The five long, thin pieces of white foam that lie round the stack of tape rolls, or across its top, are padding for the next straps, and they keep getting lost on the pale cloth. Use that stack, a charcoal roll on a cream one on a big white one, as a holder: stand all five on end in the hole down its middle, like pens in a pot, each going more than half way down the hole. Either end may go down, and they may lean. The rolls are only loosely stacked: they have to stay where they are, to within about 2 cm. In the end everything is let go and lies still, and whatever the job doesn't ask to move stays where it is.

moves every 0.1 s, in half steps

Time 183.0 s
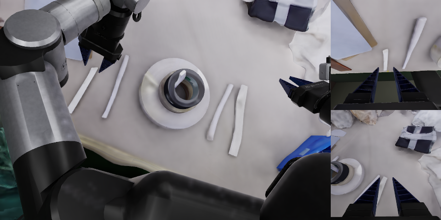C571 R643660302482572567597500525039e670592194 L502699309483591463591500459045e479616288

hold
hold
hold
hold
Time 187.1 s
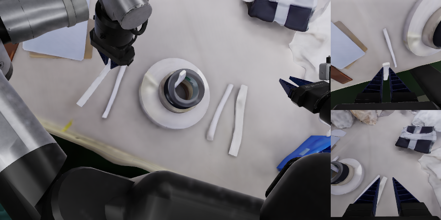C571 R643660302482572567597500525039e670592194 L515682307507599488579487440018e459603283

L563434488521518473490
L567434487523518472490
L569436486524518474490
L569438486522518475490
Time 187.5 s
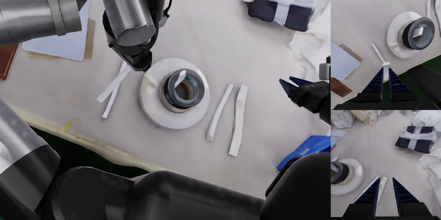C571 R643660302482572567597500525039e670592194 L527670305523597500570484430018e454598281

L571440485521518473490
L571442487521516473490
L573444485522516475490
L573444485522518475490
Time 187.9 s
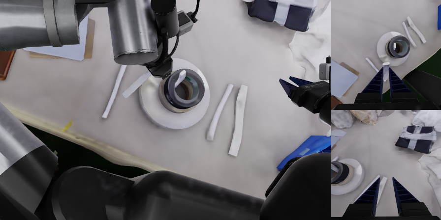C571 R643660302482572567597500525039e670592194 L544657302544589512555484418018e452596279

L577446484523518472490
L577448486523518472490
L572456481518516476490e512526507
L564462485517514478490e515530508
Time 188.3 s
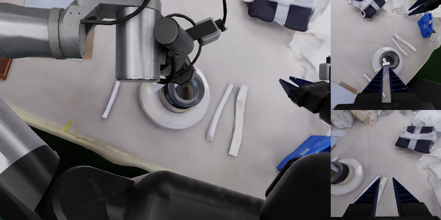C571 R643660302482572567597500525039e670592194 L559647300562577519542488410018e453598280

L550470487512510484490
L550474487512510484490
L555474488513512481490
L548478486512510484490
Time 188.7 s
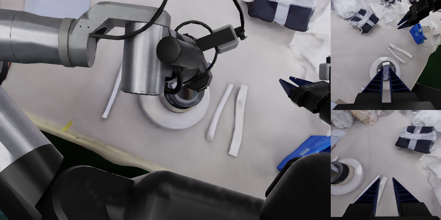C571 R643660302482572567597500525039e670592194 L570641298572566521534492406018e456603282

L529486492508506491490
L526496490506506492490
L527500494508506491490
L524504491506506492490
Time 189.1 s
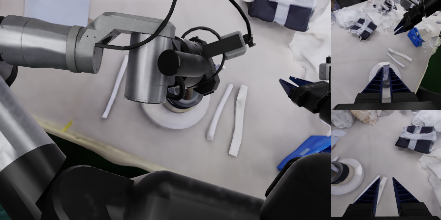C571 R643660302482572567597500525039e670592194 L575640297577560522530496405018e458607282

L519502492504506493490
L515504494503504495490
L513502496503502497490e508522498
L513502496503502497490
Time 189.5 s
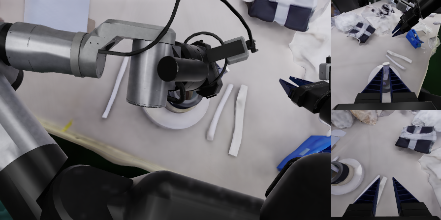C571 R643660302482572567597500525039e670592194 L579641296579557521528497404018e460610282

L512500497503502495490
L512500497503504495490
L510502497
L504502499
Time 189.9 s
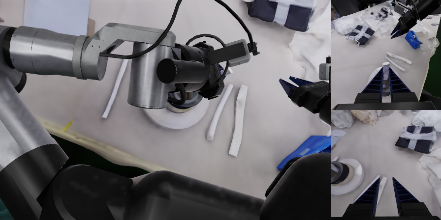C571 R643660302482572567597500526039e670592194 L581641295581555521526498403018e460612282

hold
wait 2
L498514501
L498528499
L498550499
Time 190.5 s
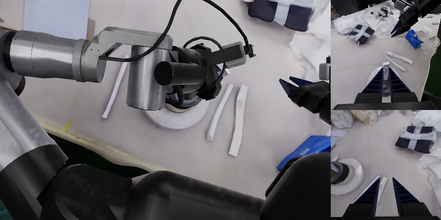C571 R643660302482572567597500526039e670592194 L580644295581554521526499403018e460615280

L498564499
L498574499
L499574498
L499552498
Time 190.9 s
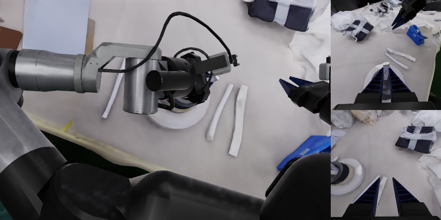C571 R643660302482572567597500526039e670592194 L580658295581555521526498403018e459622276

L498548499
L501550502
L498554501
L500528500e504522486
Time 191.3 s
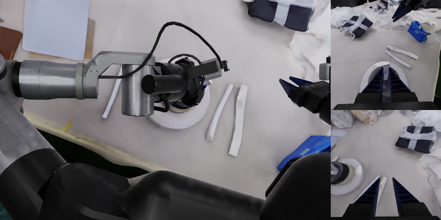C571 R643660302482572567597500526039e670592194 L580667295581555520525498403018e459626273

L500522500e505520488
L501524502
L499526502
L500522500
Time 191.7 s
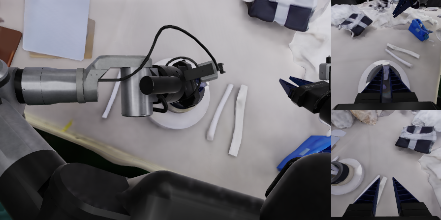C571 R643660302482572567597500526039e670592194 L580672295581555521526498403018e459629271

L500516500
L500514500
L500514500
L500514500
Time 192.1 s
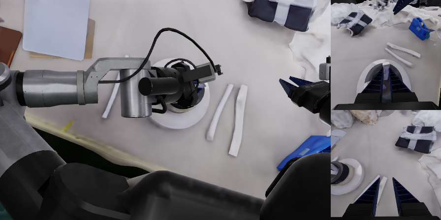C571 R643660302482572567597500526039e670592194 L580675295581555521526498403018e459631270

L501512502
L501508502
L500504500
hold
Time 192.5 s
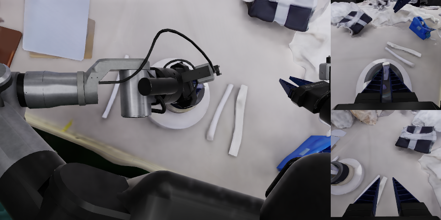C571 R643660302482572567597500526039e670592194 L580676295581555521526498403018e460631269

hold
hold
R490518501488512501506 L500500500501500502515
R481538499478522502506 L500500500501500502515
R473538502478518504500 L478482496500500500511
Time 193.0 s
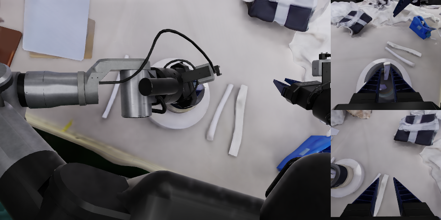C571 R641665302488578561599504515044e669597200 L579676295581555521526498403031e459630269

R479534500480516504500 L453464491
R485530500484516501500 L448460492
R484530501484514501500 L449460505
R484530501482516503500 L447462520
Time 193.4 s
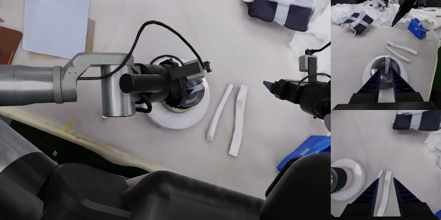C571 R638672302493586551600507503044e667603209 L569668295581555520526497403031e449620268

R486530502484516503500 L448462528
R485530500484516501500 L447468532504492501500
R485532498482516501500 L444474537504484501500
R484528501482516503500 L443480533500482500500
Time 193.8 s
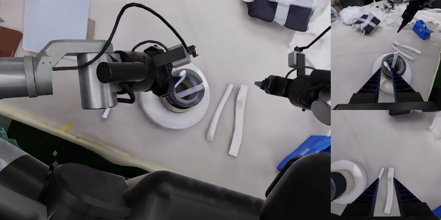C571 R634678301497592540599508490044e663608218 L558662302579555527533499406031e441608265

R485530500482516503500 L442482536501480502500
R484532501482516503500 L440484538501476502500e473478464
R483530499484516501500 L444486535500476500500e475484466
R483530499484516501500 L440490538501476502500
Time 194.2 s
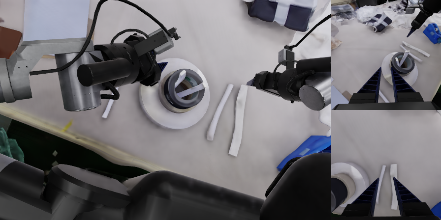C571 R631685301500596528597507477044e658611226 L546659310573555540548499412031e435603258

R483530499482516501500 L441490540501478502500
R485530498482516503500 L442490538501478502500
R484528501482516503500 L441494540501476502500
R485530498482518501500 L439496541500476500500
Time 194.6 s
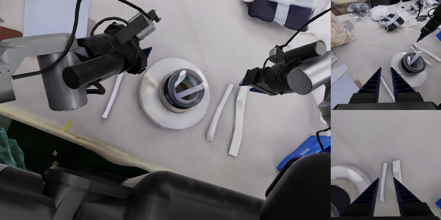C571 R627691301501599516594505465044e652614234 L534657318566555552562499422031e432599253

R483530499482518501500 L439496541500476500500
R489532497482518503500 L439498541501476502500
R493532498482516503500 L440500543501476502500
R498530499484516501500 L445502539501478502500e493516477
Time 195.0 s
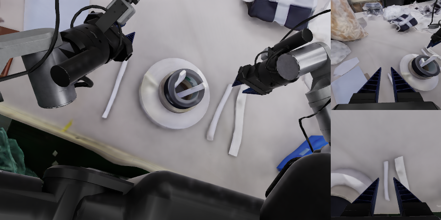C571 R625697301500600503589501454044e644616241 L522656326556555562574500433031e430598248

R498518499490510501500 L464502525500486500500e497516484
R499508498 L470504519500488500500
L471508521500488500500
L473510521500488500500
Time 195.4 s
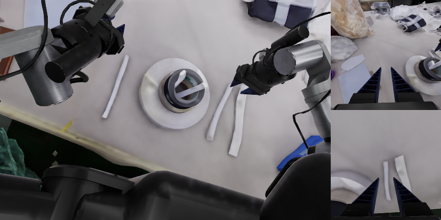C571 R625699301500600500587500451044e642617243 L517657330552555566579500438031e430601246

L478508517501490502500
L481506512500492500500
L484504511500494500500
L486504510500494500500
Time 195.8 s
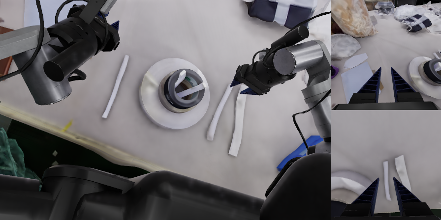C571 R625699301500600500587500451044e641617243 L513659332548555569582500443031e430603245

L488504510500494500500
L488504508498494501500
L488504508498494501500
L492502507
